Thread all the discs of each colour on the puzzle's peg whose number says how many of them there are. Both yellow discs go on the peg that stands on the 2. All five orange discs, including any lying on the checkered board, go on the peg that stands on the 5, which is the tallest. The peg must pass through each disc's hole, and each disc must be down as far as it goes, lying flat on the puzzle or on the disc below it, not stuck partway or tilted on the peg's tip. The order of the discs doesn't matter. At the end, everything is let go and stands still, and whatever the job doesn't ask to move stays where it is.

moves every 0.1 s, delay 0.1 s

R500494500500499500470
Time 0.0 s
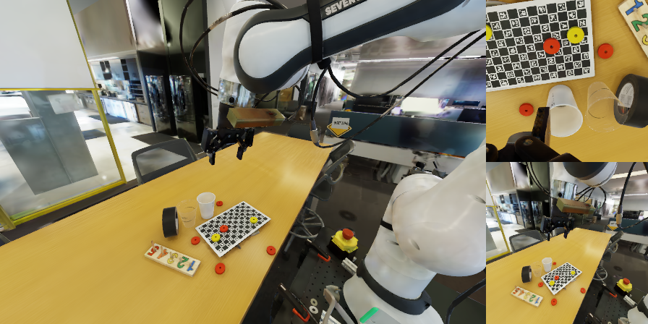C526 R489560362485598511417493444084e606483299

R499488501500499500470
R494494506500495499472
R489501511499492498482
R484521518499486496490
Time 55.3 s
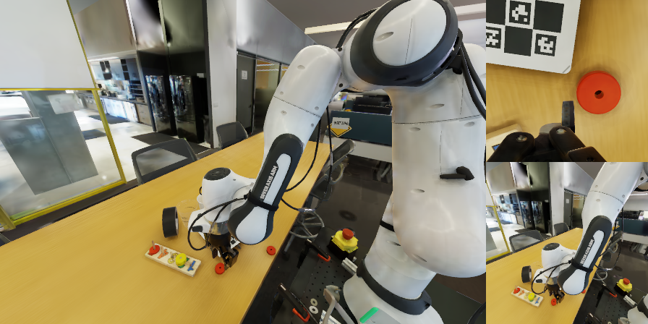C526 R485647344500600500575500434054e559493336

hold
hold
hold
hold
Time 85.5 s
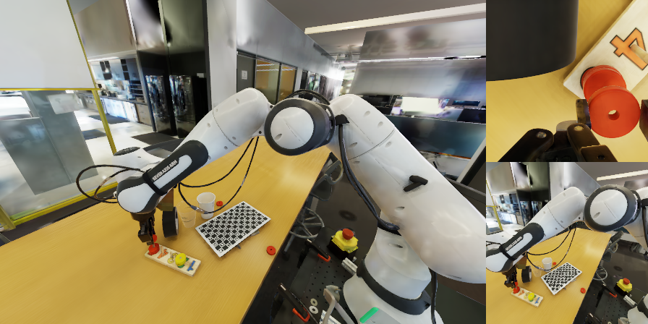C526 R419640361500600500533500405036e528527343

hold
hold
hold
hold
hold
hold
hold
hold
hold
R500500501
hold
hold
hold
hold
hold
hold
R500501500
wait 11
R499501500
R499502500
R499503500
R499503500
R499503500
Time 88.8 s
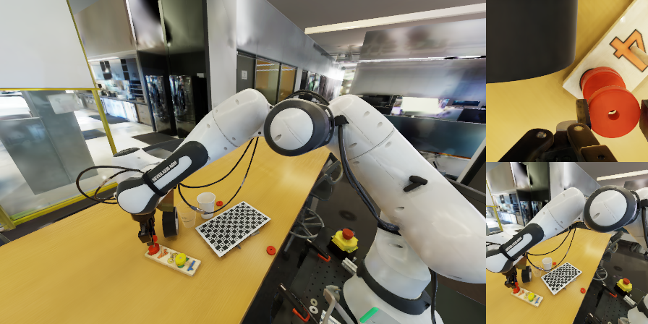C526 R419640361501600500533500406036e528527342

R498503500
R498503500
R498503500
R498505500
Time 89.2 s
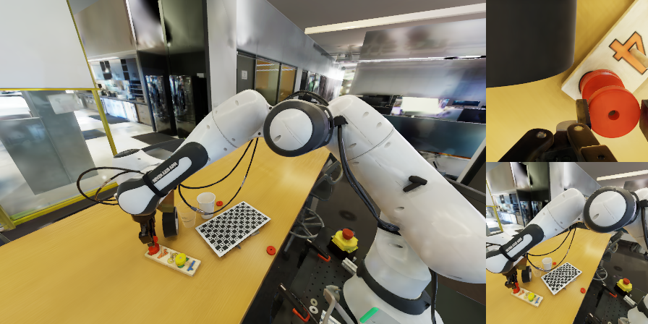C526 R419641361501600500533499406036e528528343

R497508500
R497507500
R496508500
R495509500
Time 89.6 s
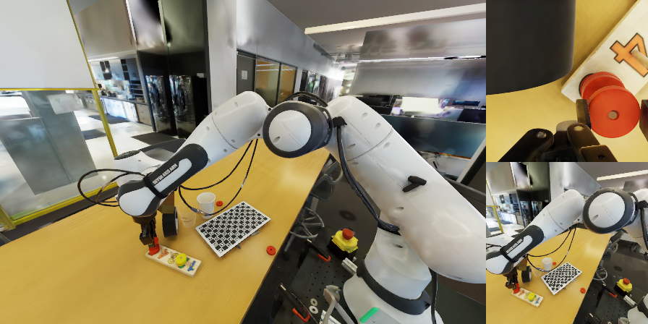C526 R420643361502600500533499406036e527529343

R495507500
R495508500
R494509501
R494507501
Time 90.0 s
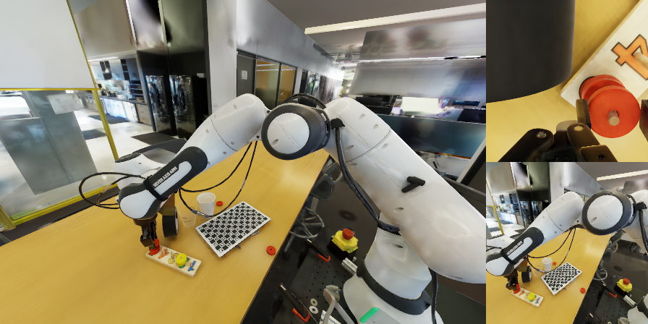C526 R420645361502600500533499406036e527530343

R494508501
R495509500
R495508500
R495506500
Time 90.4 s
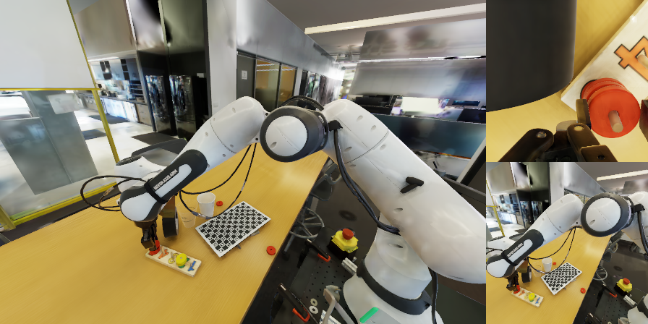C526 R420647361502600500533499406036e526531343

R495503500
R495501500
R495500500
R496501500
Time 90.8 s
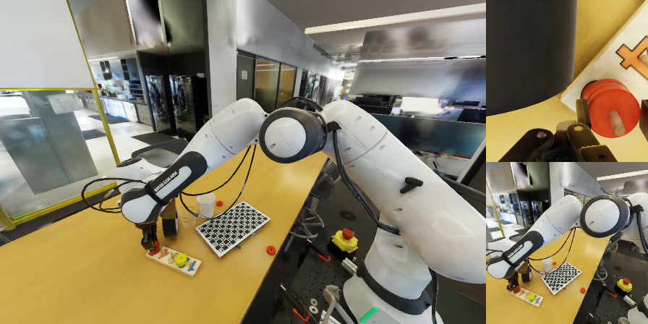C526 R419648361501600500533499406036e526531343

R498501500
hold
hold
hold
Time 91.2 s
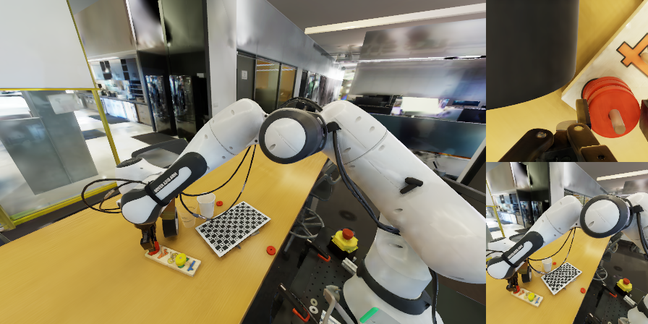C526 R419648361500600500533500406036e526532343

hold
hold
R500500500500500500518
R500499500500500500518
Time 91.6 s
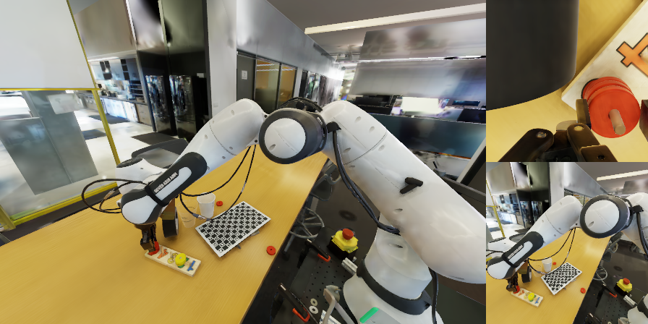C526 R419648361500600500533500405036e526532343

R500499500500500500518
R501499500500500500513
R501493500
R501486500
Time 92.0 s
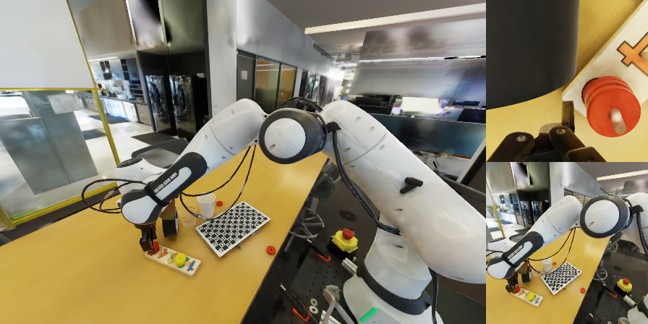C526 R418648361500600500533500405054e526531343

R501470500
R502455499
R510444498
R519439496
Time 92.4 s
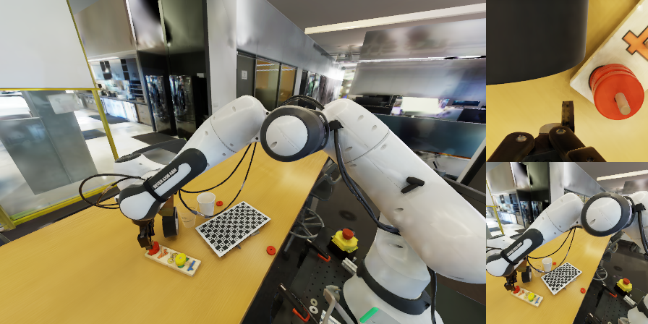C526 R416643362498600501532502405054e527529342

R540443494498501497500
R561449493498501497500
R582457495497502497500
R595462498497502497500
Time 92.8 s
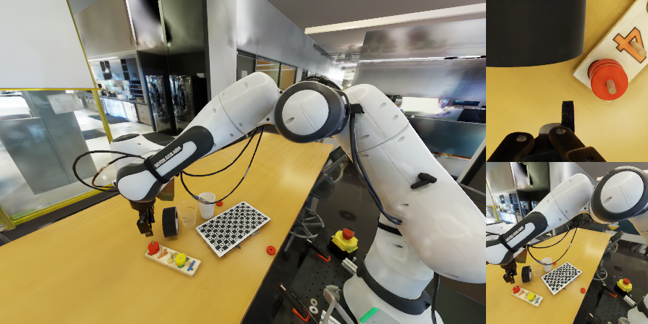C526 R419629363498600503532504405054e532520341

R601467502497502498500
R604470506497501499500
R601474513497500500500
R598477520
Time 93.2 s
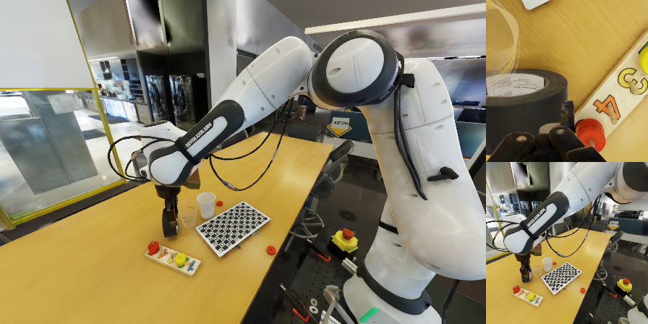C526 R445620367500600502528502404054e549501340

R589481532498500501500
R580485540
R564490551
R550494559498499501500
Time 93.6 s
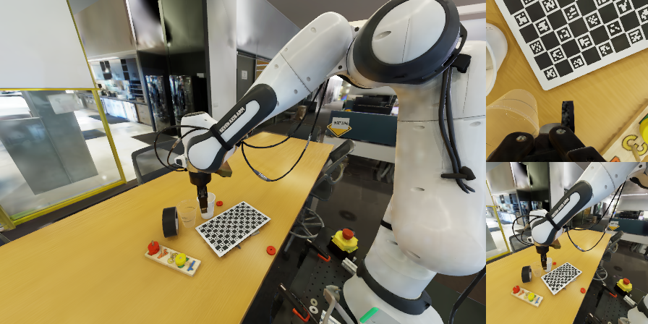C526 R468615380501600502527502404054e563492338

R532500565
R518505569497500501500
R502512571497500502500
R489519573496499501500
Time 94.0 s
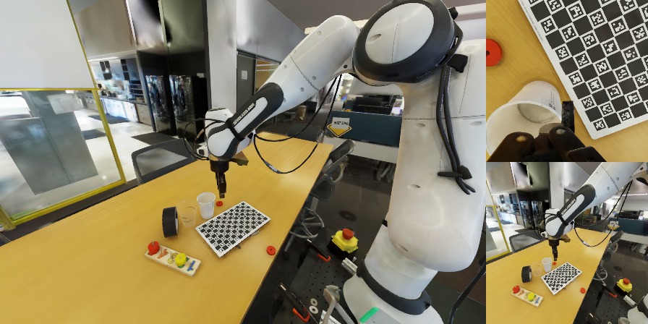C526 R481615402501600504525503403054e567492342

R480529572496499501500
R475536571496498500500
R476545560496498500500
R478550550496498499500
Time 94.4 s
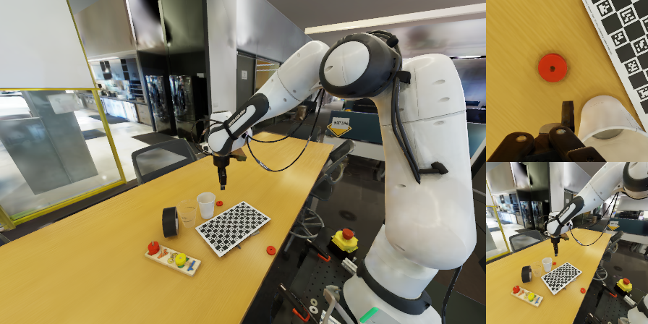C526 R478621424499600503523503403054e561500354

R484551531497498499500
R488549518497498499500
R491540508498497499500
R493532505499497500500
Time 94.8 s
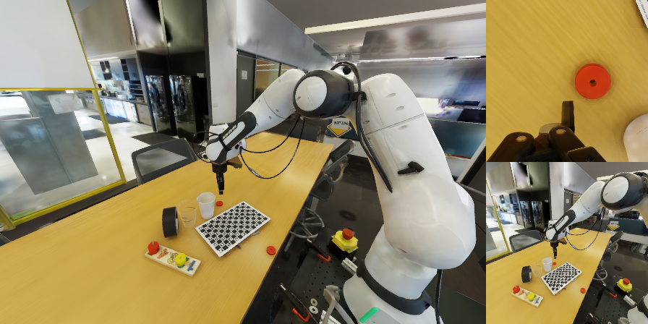C526 R475637433500600501522501402054e554513364

R495522503
R496517502
R496512502
R497510502
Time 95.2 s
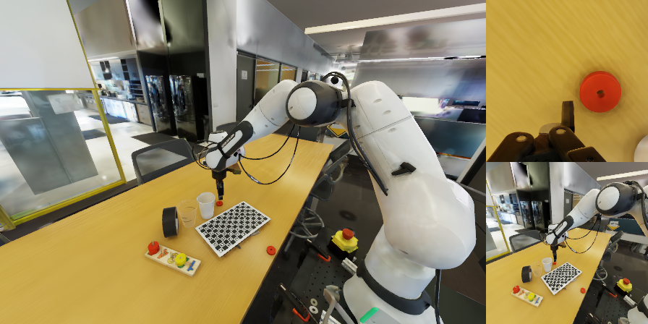C526 R474645433500600501523500403054e552518366

R497506502
R498503502
R498501501
R498500501
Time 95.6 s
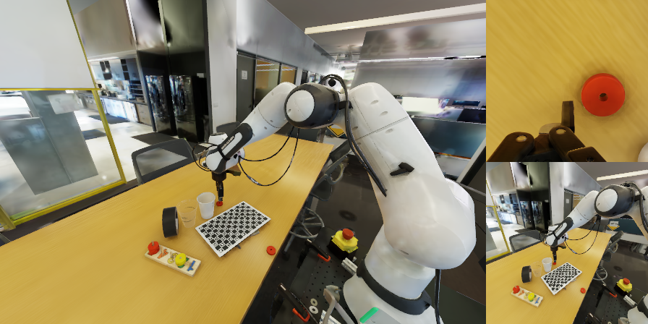C526 R474646434500600501523501403054e551519367

R498500501
R498501501
hold
hold
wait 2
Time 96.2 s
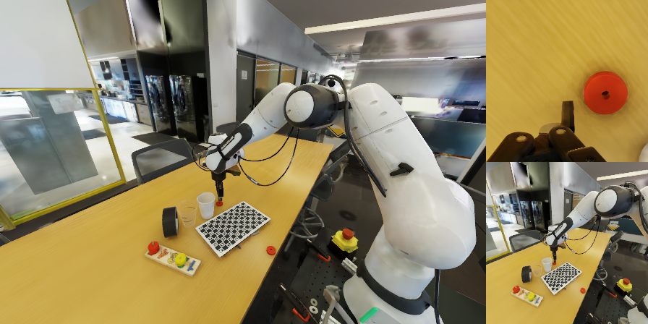C526 R473646434500600501524501403054e551519367

hold
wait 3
R499507500
R498513500
R497518501
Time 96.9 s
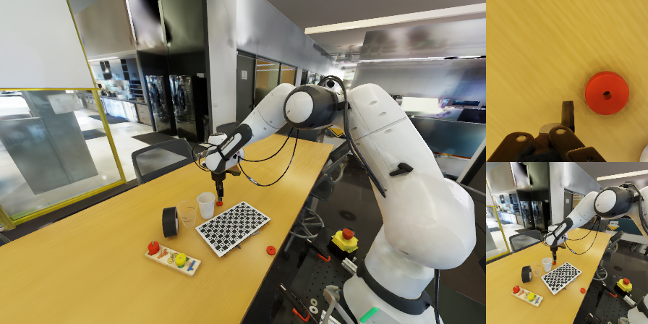C526 R473647434500600501525501403054e551520367

R497516501
R497514502
R497512502
R498510501
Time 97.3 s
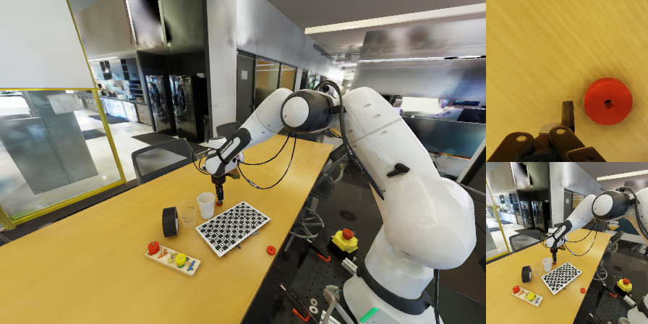C526 R473652434501600500524499403054e550523369

R498510501
R499510501
R499510501
R499508501
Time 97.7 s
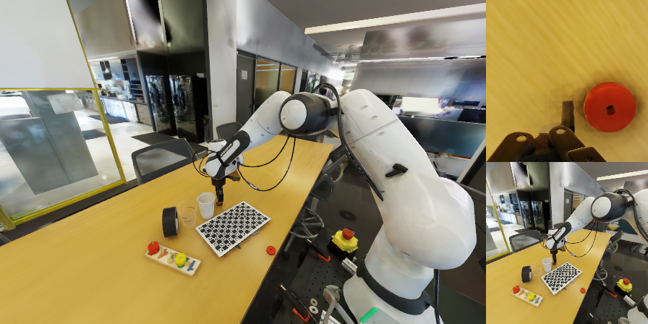C526 R473655433500600499524499403054e549524369

R499505501
R498503502
R498501502
R498500502
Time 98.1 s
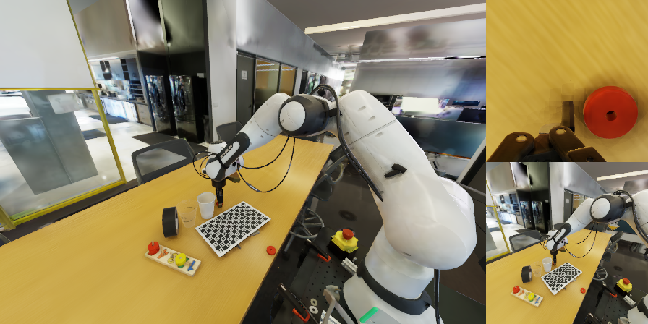C526 R473656433500600499524499403054e549525370

R499500502
hold
hold
hold
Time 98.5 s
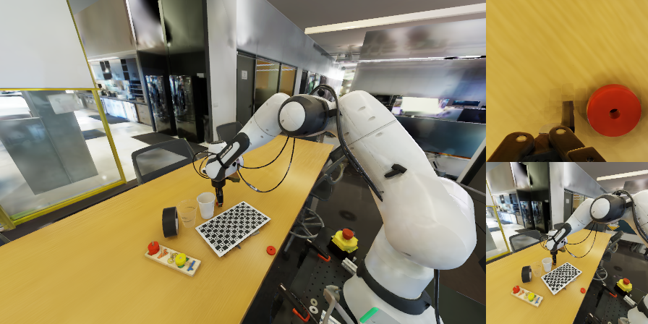C526 R473656434500600500525500403054e549525370

hold
hold
hold
R500500499500501500460
R500500499500501500460
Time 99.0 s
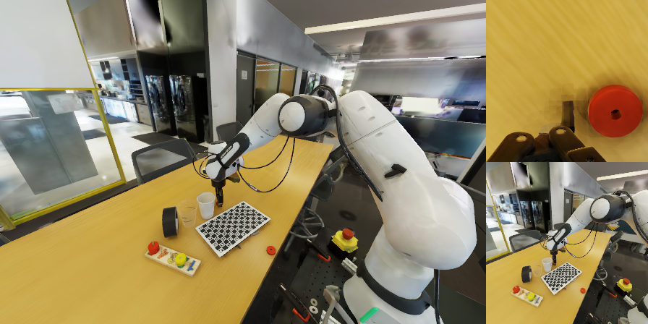C526 R473656434500600500525500403053e549525370

R500500499500501500460
R501500500500500500460
R501500499500500500464
R501500500500500500464
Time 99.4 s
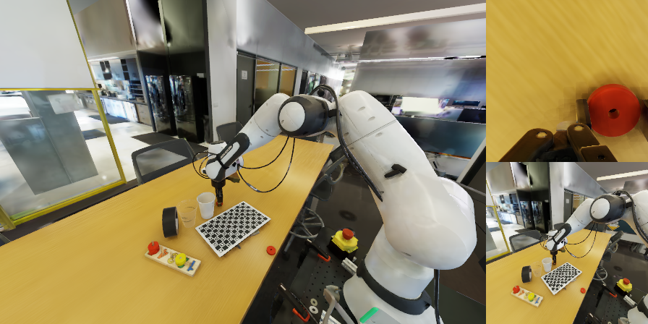C526 R472656434500600501524501403036e548525369

R501493499500500500464
R501487499
R501471499
R501456499
R502436498
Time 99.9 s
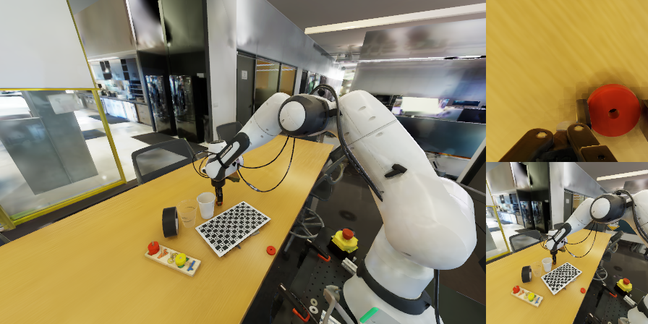C526 R472655435499600501524501403036e549524369

R505423494
R509422484497500499490
R513427473497500499490
R520439452496500499490
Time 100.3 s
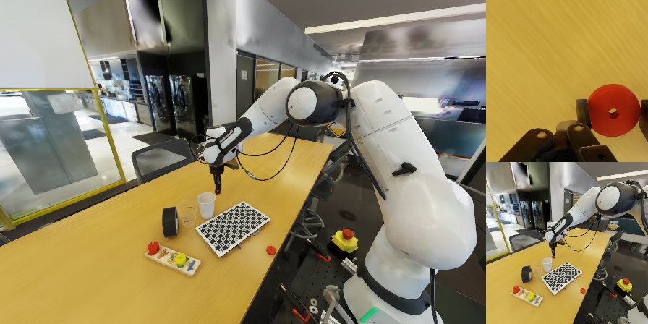C526 R471639437499600504524504403036e551517366

R526448435495500499490
R529458419495501500490
R531463410496501500490
R527469405497501500490
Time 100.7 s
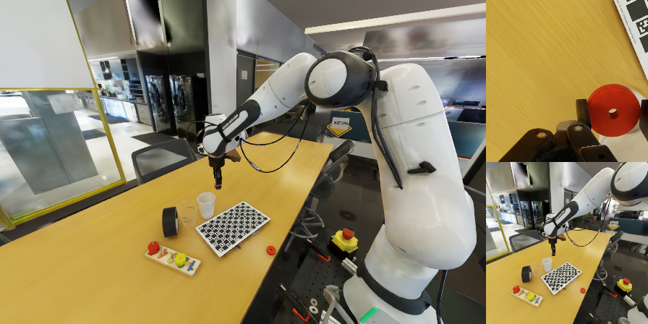C526 R473622423500600503525503403036e558503356

R523473403
R513479404
R504483406
R490488413
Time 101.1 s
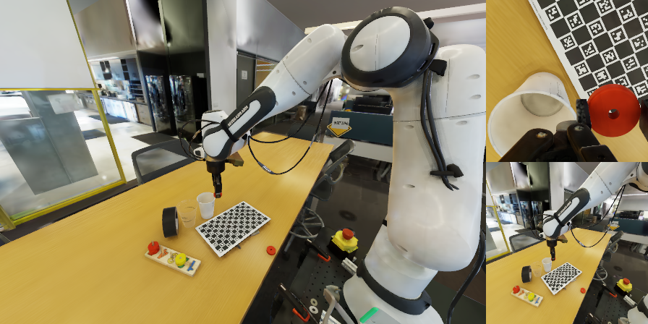C526 R476616397501600502525501403036e564493343

R478492419
R462498431
R450503441
R438509456
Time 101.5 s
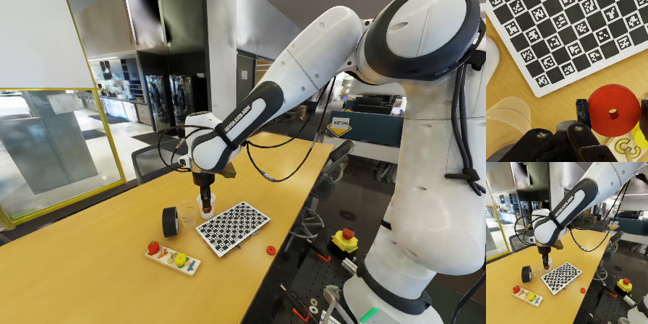C526 R468615373500600502524501403036e564491336

R428515467
R421522478
R418527485497500498490
R420531492497500497490
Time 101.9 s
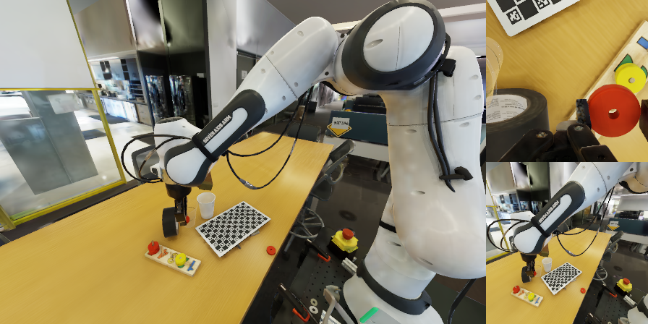C526 R448618362498600502524503403036e554497337

R423533497498500497490
R435533502
R446532503
R462528504
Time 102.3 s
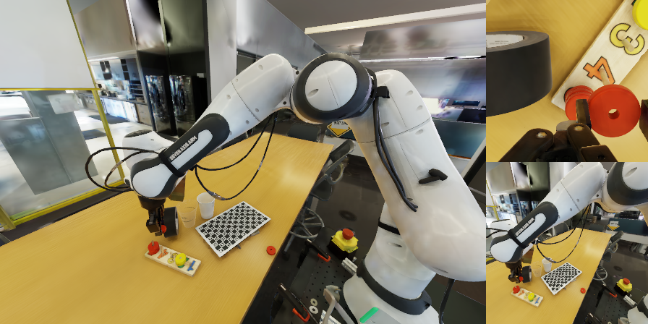C526 R428627359498600501525501403036e538512341

R474524504
R485519504
R492514504
R496509503
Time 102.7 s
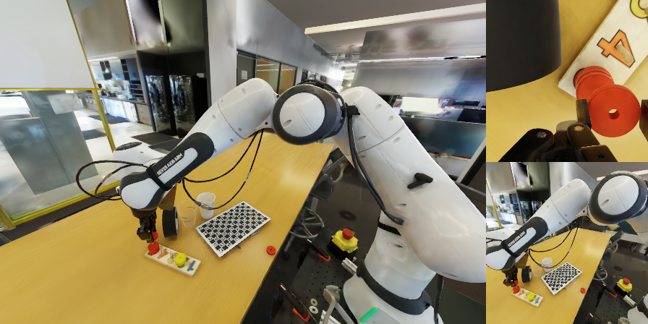C526 R421636360499600501524501403036e531522343

R498506502
R499503501
hold
hold
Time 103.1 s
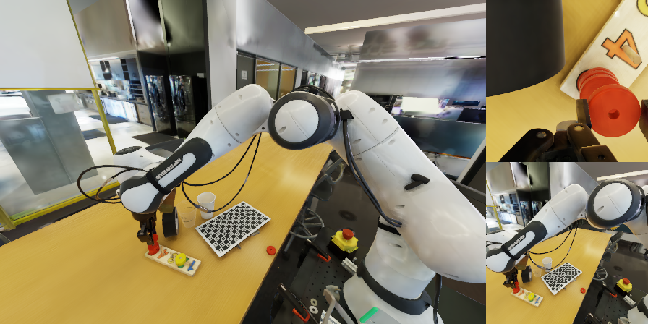C526 R420639360499600500524501403036e530525343

R500497501
R500497501
R501498501
hold
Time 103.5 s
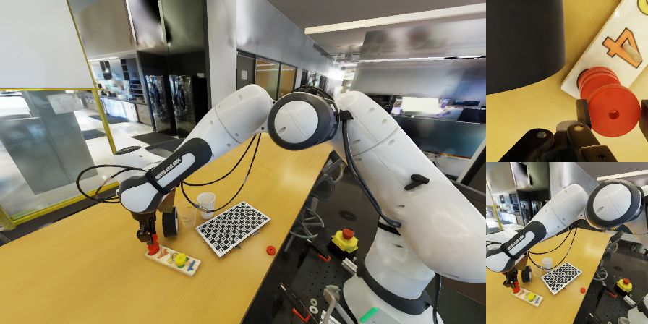C526 R420638360499600501524501403036e529525343

hold
hold
hold
hold
